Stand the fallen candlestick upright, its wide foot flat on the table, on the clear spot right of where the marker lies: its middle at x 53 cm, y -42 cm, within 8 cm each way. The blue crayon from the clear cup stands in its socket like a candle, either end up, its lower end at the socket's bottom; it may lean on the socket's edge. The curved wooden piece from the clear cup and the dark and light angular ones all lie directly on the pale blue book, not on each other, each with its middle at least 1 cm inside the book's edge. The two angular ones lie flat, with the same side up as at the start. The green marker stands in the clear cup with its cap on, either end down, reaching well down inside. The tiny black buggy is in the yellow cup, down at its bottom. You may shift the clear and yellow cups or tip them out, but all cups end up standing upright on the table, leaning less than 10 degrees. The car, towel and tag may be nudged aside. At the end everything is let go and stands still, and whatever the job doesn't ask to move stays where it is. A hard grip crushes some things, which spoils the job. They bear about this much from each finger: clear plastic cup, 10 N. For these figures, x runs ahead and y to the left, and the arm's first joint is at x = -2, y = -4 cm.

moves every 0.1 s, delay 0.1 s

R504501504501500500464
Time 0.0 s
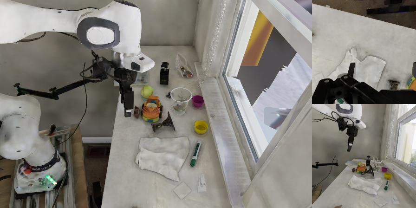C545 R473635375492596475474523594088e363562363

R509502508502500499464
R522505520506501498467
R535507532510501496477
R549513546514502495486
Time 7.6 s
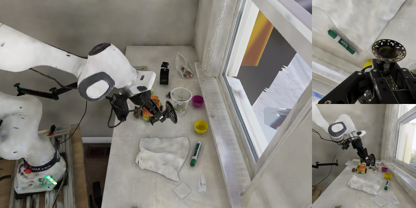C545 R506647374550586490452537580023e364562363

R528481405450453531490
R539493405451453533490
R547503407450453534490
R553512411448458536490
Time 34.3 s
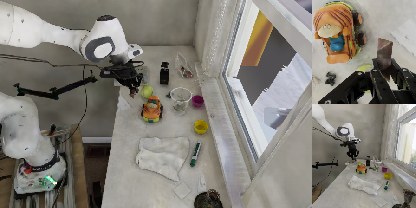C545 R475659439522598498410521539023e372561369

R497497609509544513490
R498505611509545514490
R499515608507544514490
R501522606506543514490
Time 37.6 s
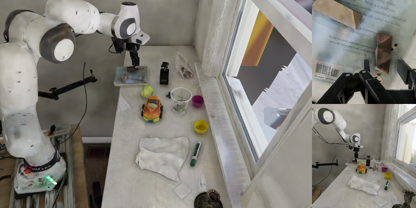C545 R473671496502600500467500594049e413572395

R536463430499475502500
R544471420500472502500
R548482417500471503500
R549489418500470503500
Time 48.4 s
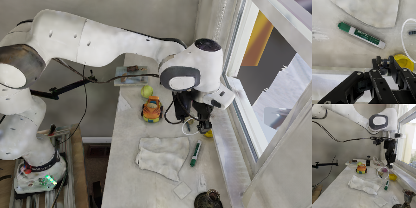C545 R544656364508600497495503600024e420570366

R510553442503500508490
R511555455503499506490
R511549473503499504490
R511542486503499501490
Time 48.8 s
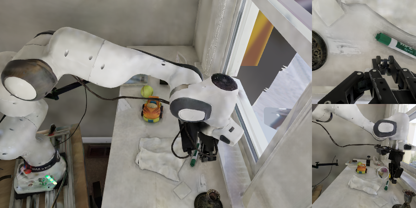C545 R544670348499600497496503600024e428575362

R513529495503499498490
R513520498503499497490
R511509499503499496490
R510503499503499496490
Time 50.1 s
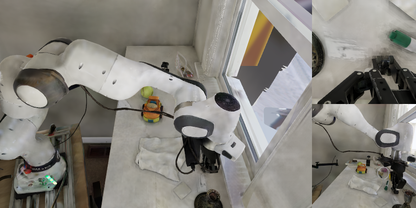C545 R547680346500600500495500600024e433579361

hold
R500502501
R500502501500500500517
R500501501500500500517
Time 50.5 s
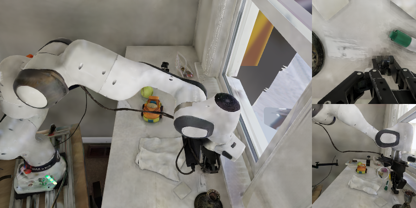C545 R547680346500600500495500600024e433579360

R499501501500500500517
R499501501500500501510
R499493500
R499486500
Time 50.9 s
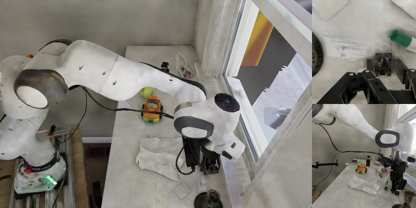C545 R547681346500600500494500600041e433579360

R498472504501497500540
R498458507502493500540
R494446517504482499540
R490439526506473499535
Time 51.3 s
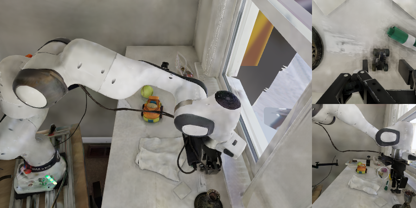C545 R548676348502600501488499599062e431578361

R485439539509459497526
R481441548510448495518
R479449555511439491509
R476456559511434488500
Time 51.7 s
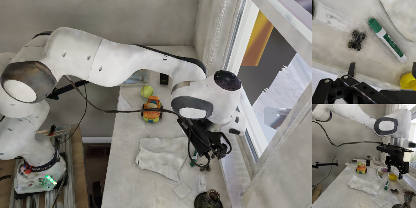C545 R547660361505599513443492582088e425573361

R473469561510432485500
R471478562510431482500
R472490558508436480500
R475498553507441478500
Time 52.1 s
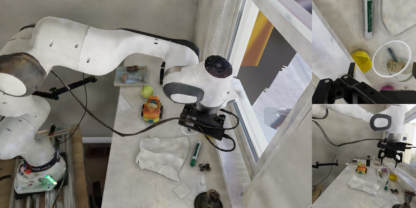C545 R541654381506595530403498525088e419570363

R479507542506452479500
R481512534504460482500
R484510522503472486500
R487506514501481490500
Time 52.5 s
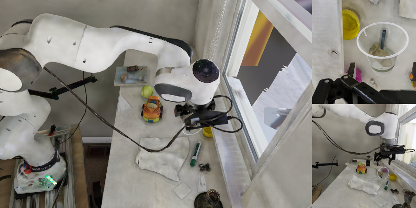C545 R537659393507591540403516481088e416568364

R490499506500489494500
R492494502500494496500
R494491500500498497500
R494490500
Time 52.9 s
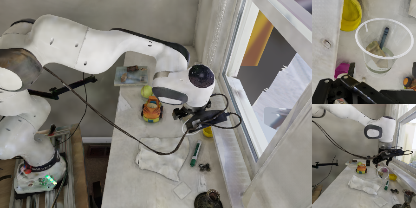C545 R536661395508590542406521473088e416568365

R494490500
R494491500
R495492500
R496494500
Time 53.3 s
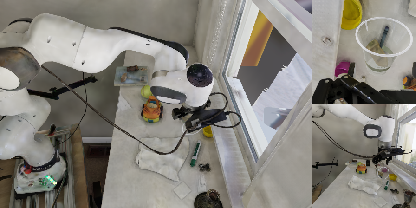C545 R535659395509590542406522473088e414567365

R497497500
hold
hold
R501502500
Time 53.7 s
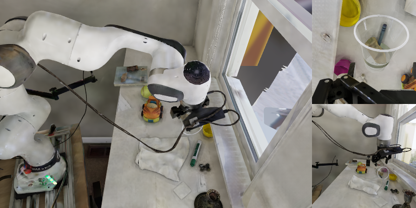C545 R534658395509590542406522473088e413566365

R502501500
R502501500
R502501500
R502501500
R502501500
R502501500
R502501500
R502501500
R502500500
R502500500
R502499500
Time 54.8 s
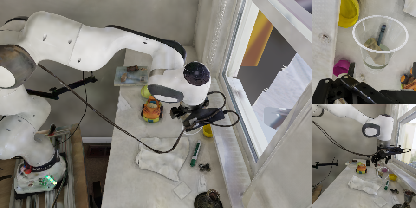C545 R534659395509590542406522473088e413567365

R502499500
R502499500
R503504503
R503510506
R504520510
R504528515
R503532517
R502533518
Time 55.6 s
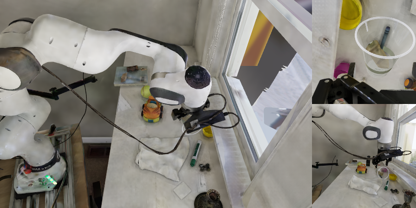C545 R536664397509590542406522473088e416568365

R500528516
R498523513
R497518510
R497515509
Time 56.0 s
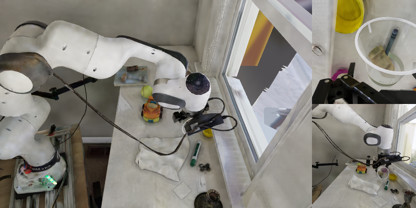C545 R538672401509590543406522473088e420570365

R496510507
R495507505
R495504504
R495502503
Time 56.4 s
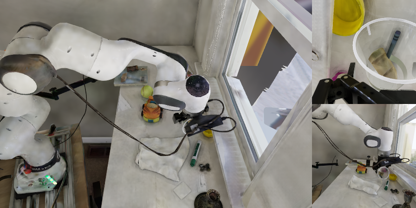C545 R538674402509590543406522473088e421571365

R494502503
R494502503
R495502503
R495501502
R496499500
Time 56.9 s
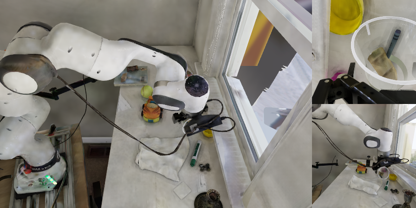C545 R537675403509590542406522473088e421571365

R497498498
R498497497
R498497498
R499498499
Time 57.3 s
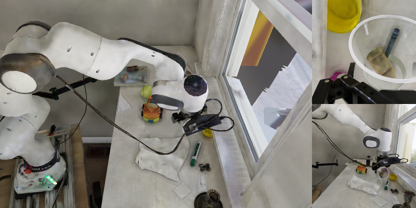C545 R537674402509590542406522473088e421570366

hold
hold
hold
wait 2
R500501500500499501488
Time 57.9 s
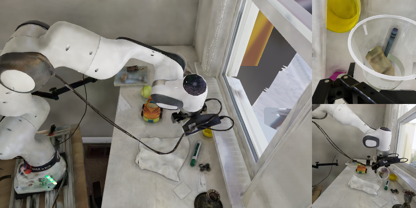C545 R536674402509590542406522473088e420570366

R500500500500499501488
R500500500500499501491
hold
hold
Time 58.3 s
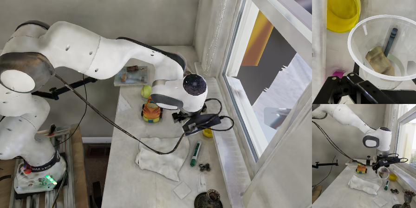C545 R536674402509590542406522473076e420570366

hold
R500501500500499501512
R501501500500500500512
R502500500500500500510
R503500500
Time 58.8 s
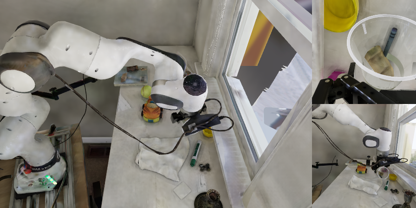C545 R536674402509590542406522472088e420570366

R503500500500500500488
R502500500500500500488
R502501500500500500491
hold
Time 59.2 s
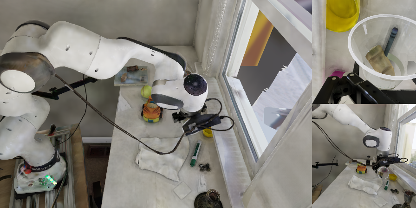C545 R536674402509590542406522472076e420570366

hold
hold
hold
R500500499500500500512
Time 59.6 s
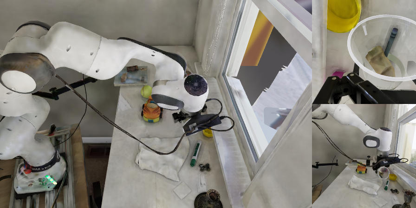C545 R537674402509590542406522473076e421570366

R500500499500500500512
R500500499500500500510
hold
R500500499500500500488
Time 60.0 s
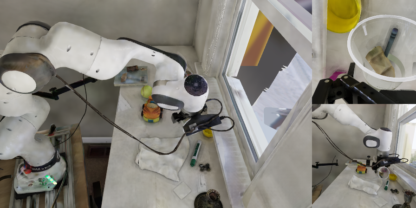C545 R537674402509590542406522473088e421570366

R499500500500500500488
R499500500500500500490
hold
hold
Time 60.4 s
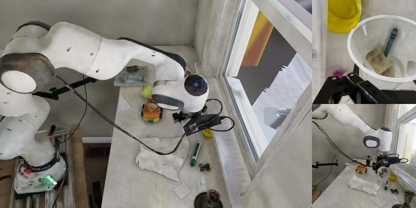C545 R537674402509590542406522473075e420570366

hold
R498494500
R496488500
R493479500500502500500
R490471500500504500500
R487471500502514502500
R484475501504524503500
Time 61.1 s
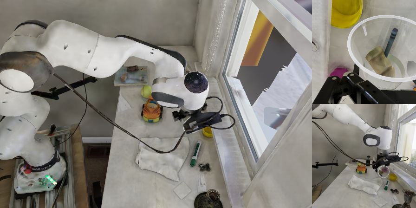C545 R536669403509590542406522474075e418569366

R479480503508537506500
R475484504510546506500
R473486504512552507500
R471486504514555507500
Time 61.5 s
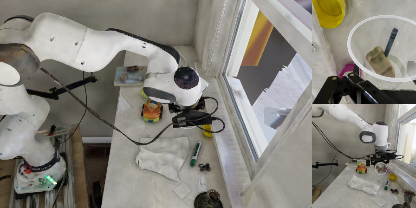C545 R533664404519587545402515512075e410566368

R471487503514551506500
R472488501514547506500
R477491499515536501500
R481495498516526496500
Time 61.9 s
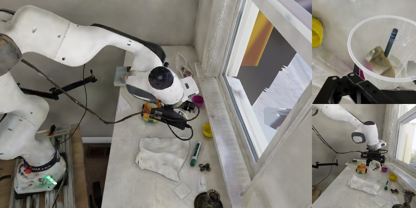C545 R528661406532582547416502554075e400562371

R486499497517517490500
R490502494518510485500
R492504491518507482500
R494505490517505480500
